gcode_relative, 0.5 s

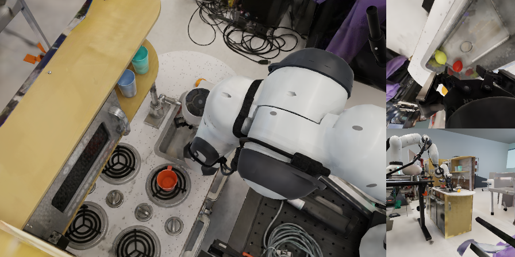R 582 -207 4, 17 -30 -94, 71 70 -10, 83. Camera 346 291 1045, 20 -40 -89, -89 -45 0

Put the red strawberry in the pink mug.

G91 G1 X-0.1 Y0.4 Z0.2 A0.0 B0.0 C0.0 S82.1
